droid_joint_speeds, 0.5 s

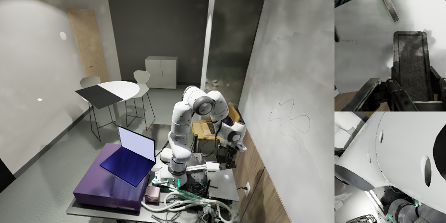R joints 20 2 1 -148 -15 138 52, 370 115 131, -13 -22 -97, 31 92 -25, 47. Camera 26 -770 1091, -11 85 -51, 99 13 0

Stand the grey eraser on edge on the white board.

[0.05, -0.07, 0.19, -0.14, -0.79, 0.03, 1.31, 0.92]
